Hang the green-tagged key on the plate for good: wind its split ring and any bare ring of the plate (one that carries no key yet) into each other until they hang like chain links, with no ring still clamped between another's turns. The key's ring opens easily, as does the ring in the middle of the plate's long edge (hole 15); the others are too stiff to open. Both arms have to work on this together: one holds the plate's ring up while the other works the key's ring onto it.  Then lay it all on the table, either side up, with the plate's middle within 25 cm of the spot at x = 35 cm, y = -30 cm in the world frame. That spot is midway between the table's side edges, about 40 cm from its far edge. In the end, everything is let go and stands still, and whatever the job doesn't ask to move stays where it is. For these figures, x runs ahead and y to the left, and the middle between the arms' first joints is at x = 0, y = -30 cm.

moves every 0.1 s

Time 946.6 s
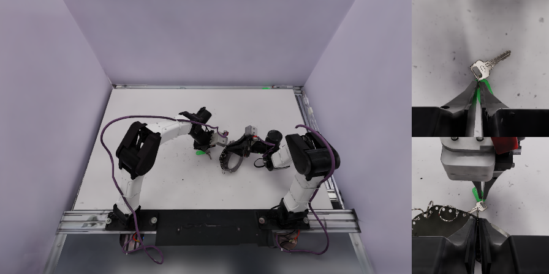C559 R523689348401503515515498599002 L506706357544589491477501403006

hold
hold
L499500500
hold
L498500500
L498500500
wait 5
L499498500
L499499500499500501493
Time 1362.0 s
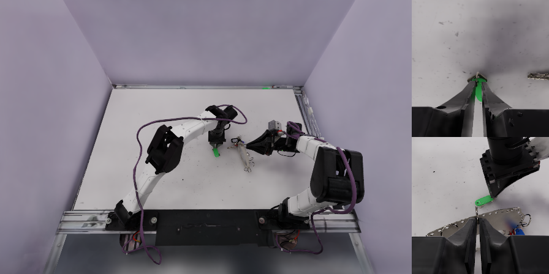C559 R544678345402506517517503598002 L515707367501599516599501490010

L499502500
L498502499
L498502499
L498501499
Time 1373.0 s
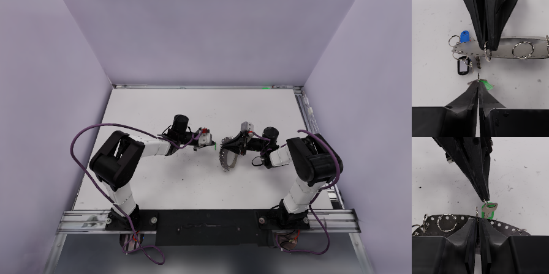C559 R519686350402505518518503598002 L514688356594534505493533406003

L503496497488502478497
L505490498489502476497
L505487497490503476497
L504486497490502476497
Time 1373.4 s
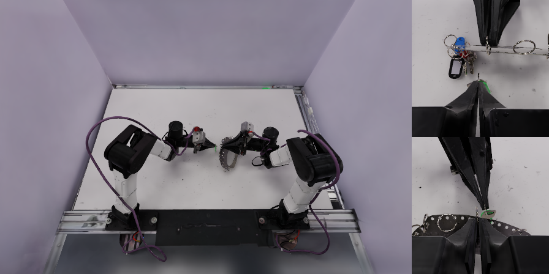C559 R519687350402505518518503598002 L514691356599515501498521402003

L503482498494502481497
L502480498497501487497
L502480498500501492497
L501484499501500495497
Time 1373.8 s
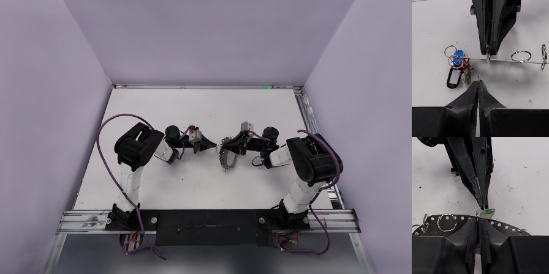C559 R519687350402505518518503598002 L514688356600503499499517402003

L501490500
L500494501
L500497501
L500498501
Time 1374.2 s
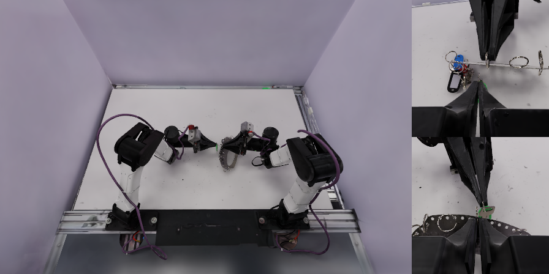C559 R519687350402505518518503598002 L515686356600501499498517402003

hold
hold
hold
hold
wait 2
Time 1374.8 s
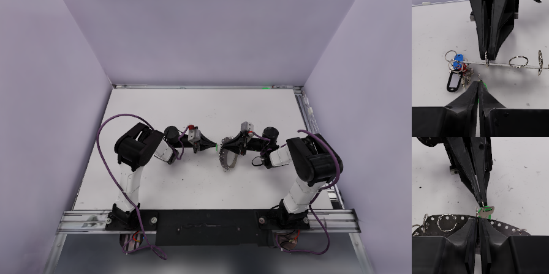C559 R519687350402505518518503598002 L514686356600501499499517401003

hold
hold
hold
hold
L493487495498495501497
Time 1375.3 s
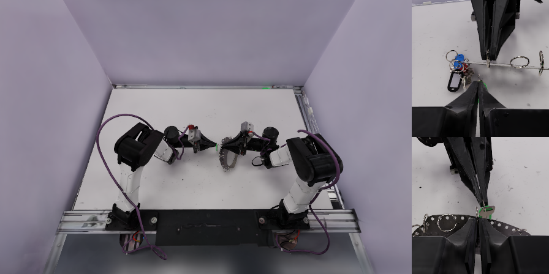C559 R519687350402505518518503598002 L514686356600501500500516401003

L485476490496490502497
L484473489497490502497
R497505501501499496499 L480472489498487502497
R493510501502499492499 L476482488495485504497
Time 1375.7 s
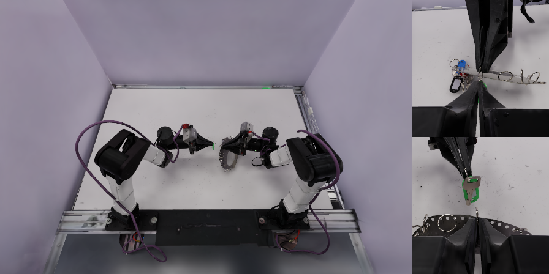C559 R519688349402507517518504598002 L509675351600502509509515401003

R493509502502499492499 L478497489493487505497
R491507506504499491499 L475499488494486506497
R491506510506499490499 L472503487494484506497
R493505510506499492499 L474510487493486506497
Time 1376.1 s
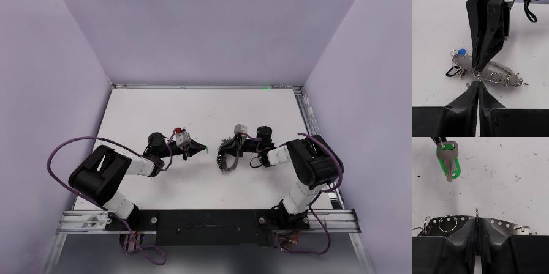C559 R516692348402516516516503599002 L501672344597507522522510403003

R493507509505500490499 L472510486495486506497
R495509509503500489499 L471514487495485506497
R495507509503500489499 L471520486494486507497
R495506509503500489499 L471521485495487507497
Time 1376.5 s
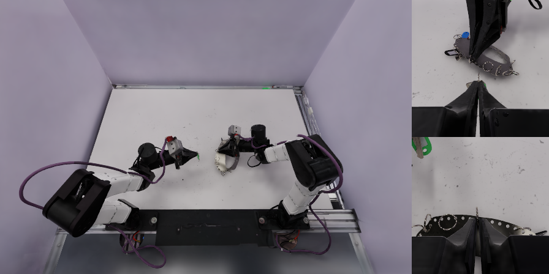C559 R515697348404526515516502599002 L493673338593512535534508406003

R496506508503500490499 L474522489495488506497
R496505508503500491499 L475526489495489507497
R497503508503500492499 L479524491495490506497
R498500508503500495499 L486517496497493505498
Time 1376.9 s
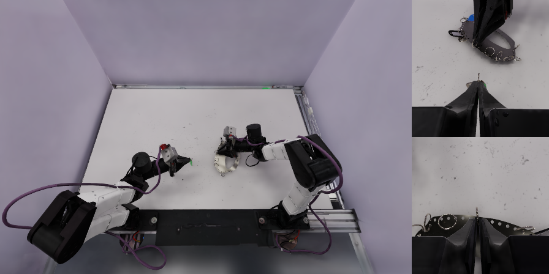C559 R514700348407535514515502599002 L486678334588517544544507410003

R498501508503500495499 L492512499498496503497
R497503508503500494499 L496509502498498503497
R496505509503500494499 L498508502
R496506508502500494499 L499506502
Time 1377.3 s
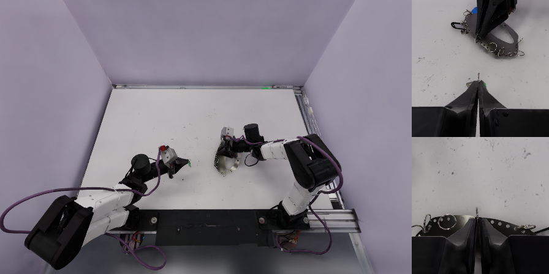C559 R514702349409540514516500599002 L485680334586519546546506411003

R497506508502500495499 L500503502
R497508507501500495499 L500503502
R497509507501500495499 L500502502
R497510506500499494499 L500502501
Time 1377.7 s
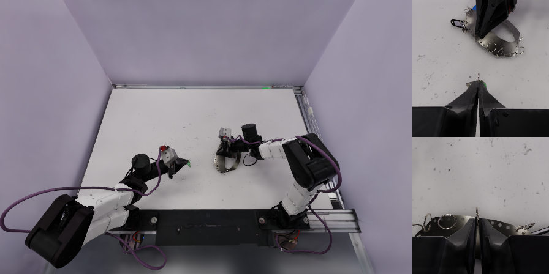C559 R513704349411544515516499599002 L484681334586521547546506412003

R498508506500499495499
R499506506500500497499 L502498500
R500505505 L502498500
R500505505 L501498500
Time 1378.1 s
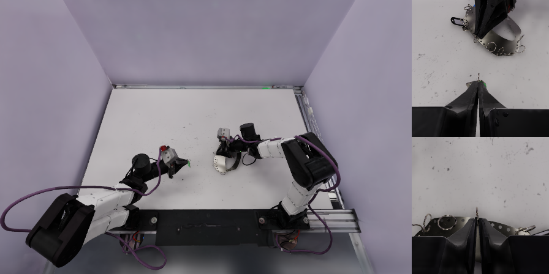C559 R513705349412546514515499599002 L484682334586521547546506412003

R500505505 L501497501
R500505505 L502496500
R500504504 L502496500
R501504503 L501496500
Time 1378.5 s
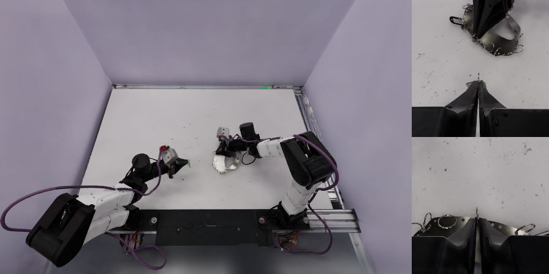C559 R512705350412546514515498599002 L484682334586521547546506412003

R501503501 L501496500
R501503500 L501496500
R501502499 L501496500
R501502499 L501497500
R501502499 L501497501
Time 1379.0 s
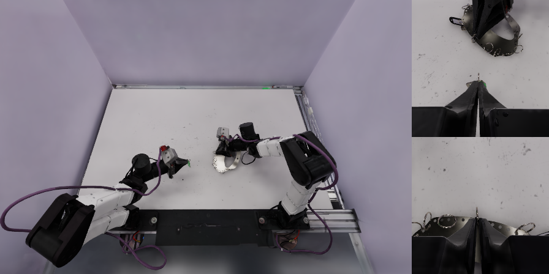C559 R512705351412546514515498599002 L484681334586521547546506412003

R501502499 L501497500
R501502499 L501498500
R501502499
R501502499
R501502499
R501501499
R501501499
R501501499
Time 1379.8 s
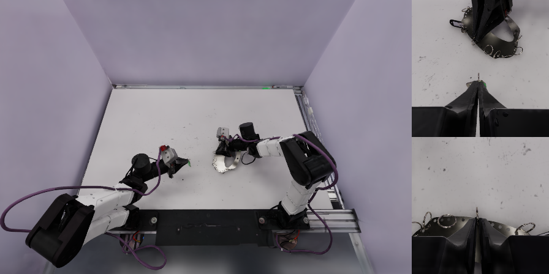C559 R512706351412546514515498599002 L484681334586520546546507412003

R501501499
R501501499
R501503499
R501505499
R501505499
R501504498
R502504498
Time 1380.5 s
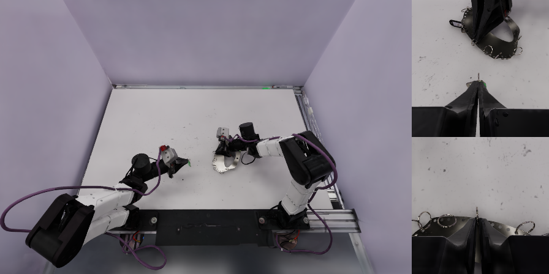C559 R512706351412545514514498599002 L484681334586520546546507412003

R502504498
R502504498
R502504498
R502504498
R502504498
R502504498
R501504498
R501504498
R501503498
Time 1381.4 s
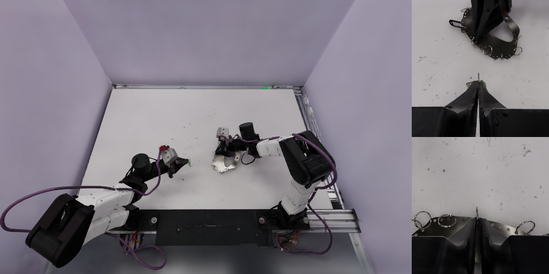C559 R512706351412545514514497599002 L484681334586520546546507412003

R502503499
R502503499
R502503499
R501503498
R501503498
R501503498
R502503499
R502503499
R501505498
R501506498
R501506498
R502506498
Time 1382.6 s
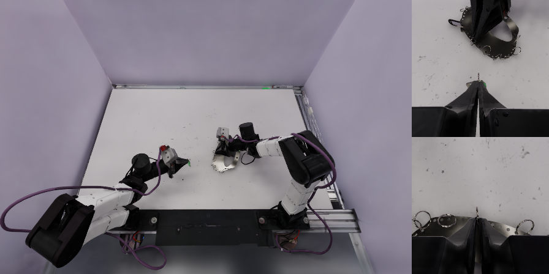C559 R512706351411544514514496599002 L484681334586520546546507412003

R503506497
R503506497
R503506497498501498499
R503506496498501498499
R503506496498501498499
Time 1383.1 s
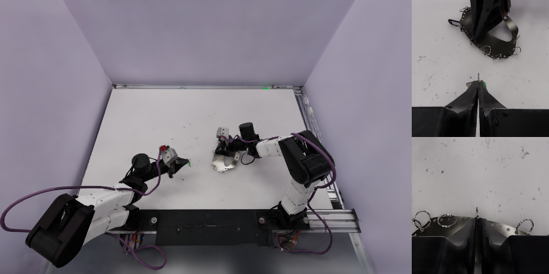C559 R512706352411544514514496599002 L484681334586520546546507412003

R503506497498501498499
R503506497497501498499
R503506497497501498499
R503506497497501498499
R503506497497501498499
R503506497497501498499
R502504497497501498499
R502502498497501498499
R502502498497501498514
R502503498497501498506
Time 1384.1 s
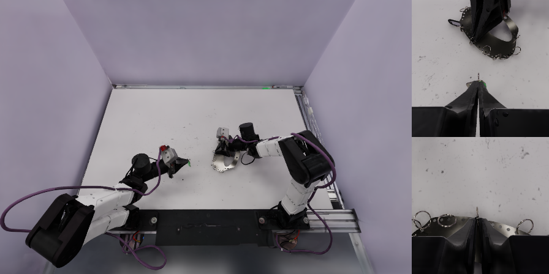C559 R512706351411544514514496599006 L484681334586520546546507412003

R502502498497501498505
R502501499
R499495499
R499495499
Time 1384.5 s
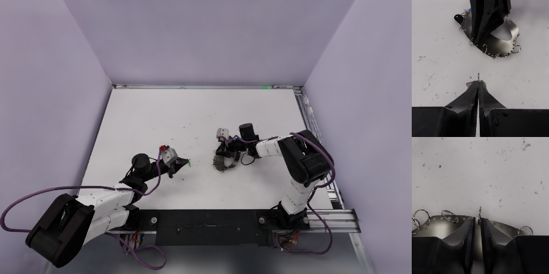C559 R512708351413546515516497599006 L484681334586520546546507412003

R498495499
R498495499
R498496499
R499496499
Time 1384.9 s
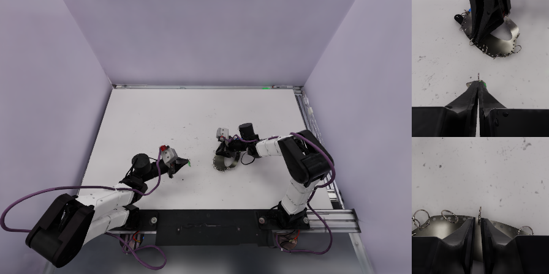C559 R513708351413547515516498599006 L484681334586520546546507412003

R499496500
R499496500
R499496501
R499497501
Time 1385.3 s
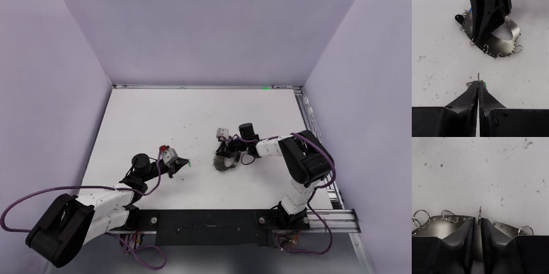C559 R513708351413547514516499599006 L484681334586520546546507412003

R498496502
R498497502
R498497502
R498497502
R498497502
R498497502
R499497502
R499497501
R499498501
R499498501
R499498501
R499498501
R499498501
R499498500
R499498501
R499498501
R499498501
R499498501
R499498501500500495500
R499498501499500489500
R499498501499500484500
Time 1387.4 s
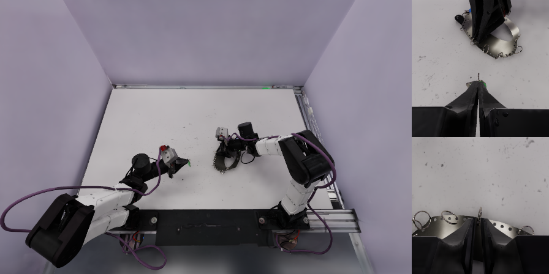C559 R512707351415551513516501599006 L484681334586520546546507412003

R500499502499500481500
R502499502500501479500
R504500503500501479500
R505500503500501478500
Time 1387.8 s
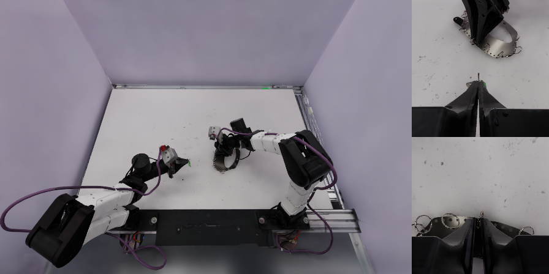C559 R511707350425565510515502599006 L484681334586520546546507412003

R505500504500501478500
R506502504501501483500
R506505502501501488500
R508510501501501492500
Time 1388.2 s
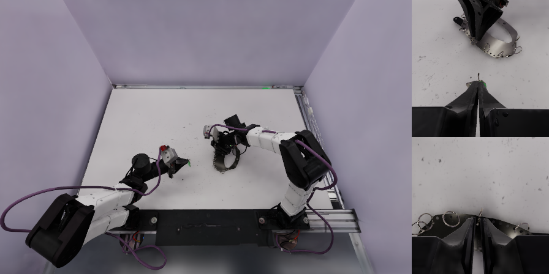C559 R512705350434574510516501599006 L484681334586520546546507412003

R505508502501500494500
R502506504502500496500
R501505504503499497500
R499503505503499498500
